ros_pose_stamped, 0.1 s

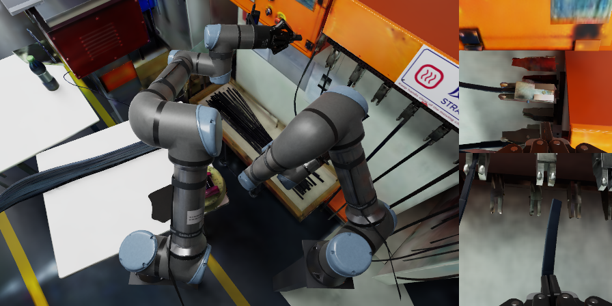R 450 -408 287, 52 -77 37, -83 -56 2, 6. L 682 -186 522, 18 -97 -14, 3 -13 99, 0. Camera -137 39 1172, 48 1 -88, 2 -100 0
right_pose: {position: {x: 0.4504, y: -0.4081, z: 0.2869}, orientation: {x: 0.500, y: -0.257, z: 0.727, w: 0.394}}
right_gripper: {position: 0.0055}
left_pose: {position: {x: 0.6823, y: -0.1859, z: 0.5220}, orientation: {x: 0.750, y: 0.068, z: 0.058, w: 0.655}}
left_gripper: {position: 0.0000}

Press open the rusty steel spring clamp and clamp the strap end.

right_pose: {position: {x: 0.4500, y: -0.4163, z: 0.3051}, orientation: {x: 0.508, y: -0.222, z: 0.707, w: 0.439}}
right_gripper: {position: 0.0000}
left_pose: {position: {x: 0.6824, y: -0.1859, z: 0.5220}, orientation: {x: 0.750, y: 0.068, z: 0.059, w: 0.655}}
